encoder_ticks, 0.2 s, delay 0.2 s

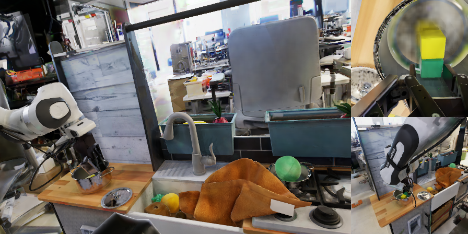R joints 43 76 -33 -70 29 138 75, 692 206 39, 9 -19 -98, 90 44 -1, 43. Camera 171 -366 420, 86 41 -30, 37 -91 -18
2538,2918,1678,1246,2374,3619,2903,43

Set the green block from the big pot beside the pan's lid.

2531,2933,1680,1267,2374,3618,2905,43
